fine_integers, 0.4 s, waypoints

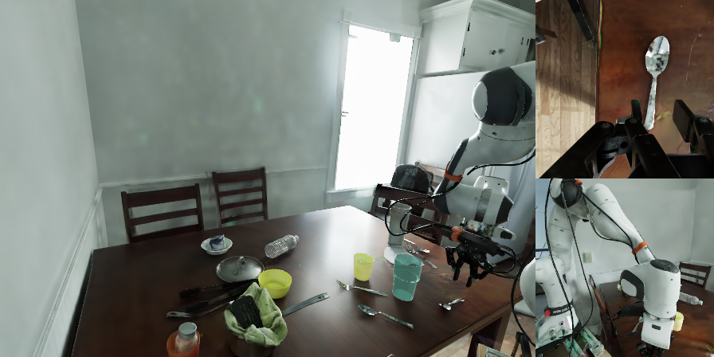R 152 -472 104, 5 10 -99, 93 -37 1, 36. Camera 190 546 622, 59 -77 -24, -79 -61 3
15233,-47173,10423,-25513,-17293,-1562,3612

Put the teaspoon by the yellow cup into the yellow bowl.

15229,-50297,6737,-26112,-16002,-1867,3627
